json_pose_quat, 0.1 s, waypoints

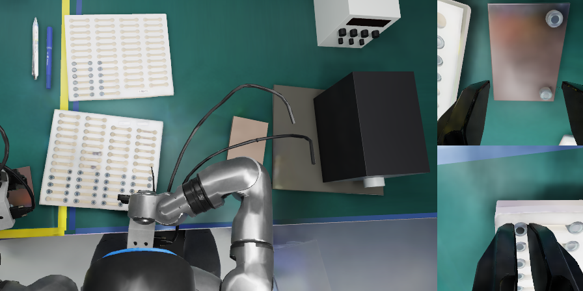R 147 12 28, -1 -1 -100, 12 99 -1, 8. L 200 287 48, -1 0 -100, -18 98 0, 49. Camera 143 -6 846, 17 -18 -97, -4 -98 17
{"right": {"position": [0.147, 0.012, 0.028], "rotation": [0.004, -0.060, -0.998, 0.005], "gripper": 0.008}, "left": {"position": [0.200, 0.287, 0.048], "rotation": [0.005, 0.091, -0.996, 0.001], "gripper": 0.049}}

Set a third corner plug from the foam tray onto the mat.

{"right": {"position": [0.147, 0.012, 0.040], "rotation": [0.002, -0.061, -0.998, 0.006], "gripper": 0.000}, "left": {"position": [0.197, 0.288, 0.040], "rotation": [0.004, 0.088, -0.996, 0.000], "gripper": 0.050}}
